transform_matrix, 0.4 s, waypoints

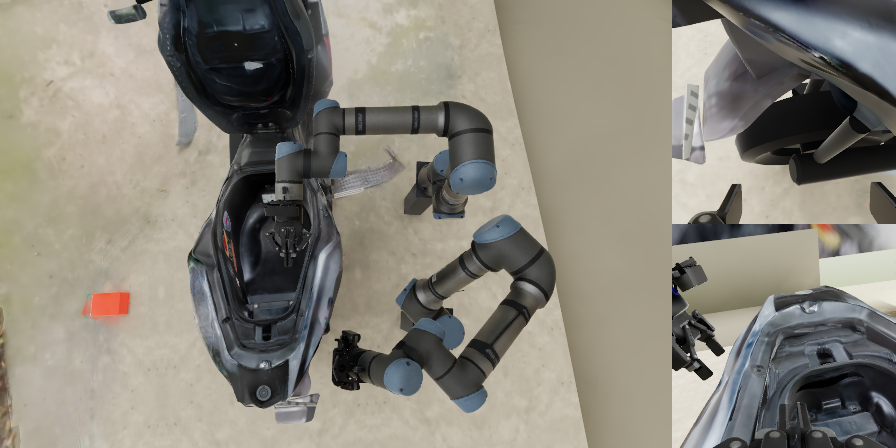R 529 124 1005, -5 97 -24, 99 2 -10, 9. L 378 375 919, 48 2 -88, 3 -100 0, 87. Camera 391 208 2047, 1 -19 -98, -100 -7 0
right matrix: 0.095 0.994 -0.045 0.529 0.247 0.020 0.969 0.124 0.964 -0.103 -0.244 1.005; gripper: 0.009
left matrix: 0.875 0.032 0.482 0.378 0.028 -0.999 0.016 0.375 0.483 -0.001 -0.876 0.919; gripper: 0.087

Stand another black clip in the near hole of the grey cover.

right matrix: -0.039 0.966 -0.257 0.513 0.271 0.258 0.927 0.207 0.962 -0.033 -0.272 1.007; gripper: 0.000
